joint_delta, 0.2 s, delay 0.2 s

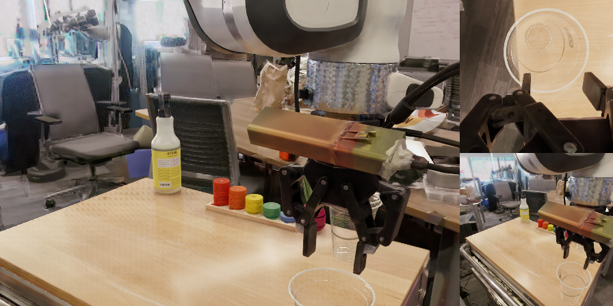R joints -16 5 -13 -130 2 134 -30, 457 -250 137, -1 0 -100, 0 100 0, 56. Camera 28 -418 384, 78 57 -27, 59 -81 0

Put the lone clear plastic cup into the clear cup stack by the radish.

R495492495479498512491500
